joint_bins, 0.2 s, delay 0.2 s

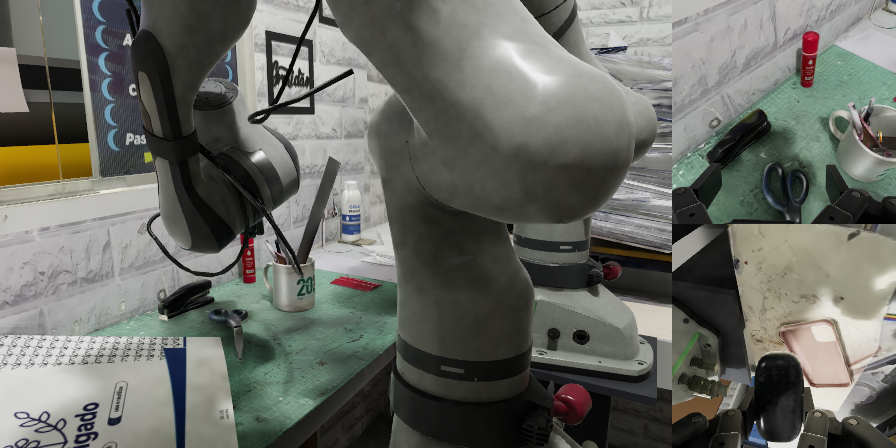R joints 71 34 -108 -164 8 120 -65, 72 -434 126, -62 8 -78, 8 -98 -17, 39. L joints 49 29 -66 -153 4 202 37, 510 -26 154, 48 -53 -70, -75 -67 0, 87. Camera -121 631 372, 50 -84 -20, -86 -51 0

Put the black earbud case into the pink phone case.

126 128 129 127 126 129 128 1 128 128 128 128 128 128 128 254
